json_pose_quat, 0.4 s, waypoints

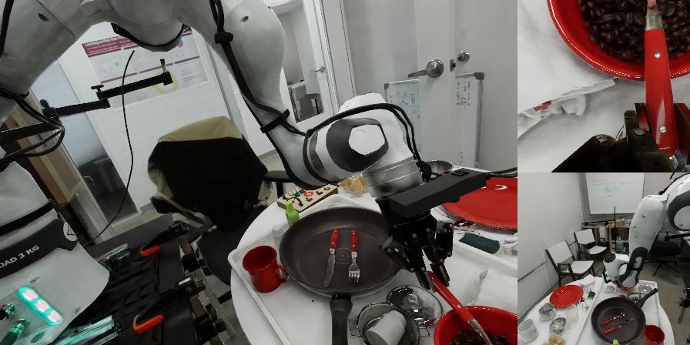R 565 -249 93, -8 -43 -90, -97 23 -2, 18. Camera 244 -473 498, 30 89 -35, 87 -40 -28
{"arm": {"position": [0.565, -0.249, 0.093], "rotation": [0.170, 0.602, -0.767, 0.146], "gripper": 0.018}}

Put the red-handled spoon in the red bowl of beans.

{"arm": {"position": [0.564, -0.255, 0.078], "rotation": [0.168, 0.614, -0.759, 0.136], "gripper": 0.000}}
